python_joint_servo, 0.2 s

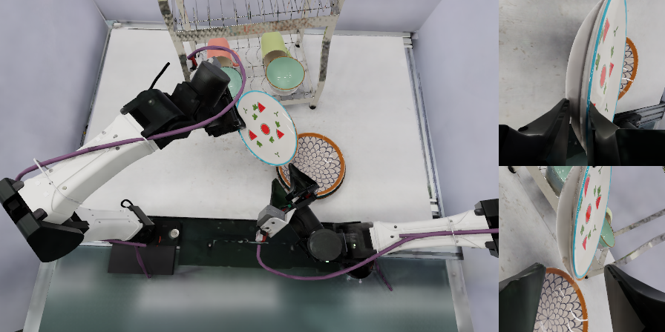R joints 97 50 16 26 62 -44, 132 -73 202, 82 57 -6, 40 -49 78, 61. L joints -44 81 78 -48 -4 -58, 252 38 236, 51 -38 -77, 13 -85 51, 18. Camera -38 -2 827, 30 1 -95, 4 -100 0
right.servo_j([1.692, 0.874, 0.275, 0.456, 1.080, -0.767])
right.gripper.move(0.061)
left.servo_j([-0.772, 1.414, 1.363, -0.831, -0.078, -1.020])
left.gripper.move(0.018)

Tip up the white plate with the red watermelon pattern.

right.servo_j([1.691, 0.872, 0.285, 0.456, 1.081, -0.768])
left.servo_j([-0.770, 1.410, 1.361, -0.805, -0.077, -1.030])
left.gripper.move(0.000)
